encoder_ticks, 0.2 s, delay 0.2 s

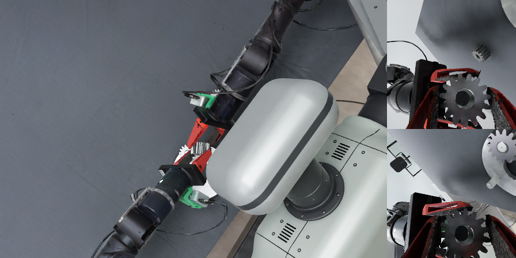R joints 5 135 -41 -46 -31 136, 244 0 134, 1 88 -48, -61 -37 -70, 42. L joints -5 132 -40 38 29 126, 238 14 136, -2 -88 -47, 61 36 -71, 42. Camera 166 137 1205, 10 -14 -98, -81 -59 0
2104,3584,1582,1523,1691,3601,42,1989,3551,1589,2485,2383,3477,42

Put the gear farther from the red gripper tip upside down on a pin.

2103,3583,1583,1517,1695,3603,68,1991,3550,1583,2476,2379,3488,0
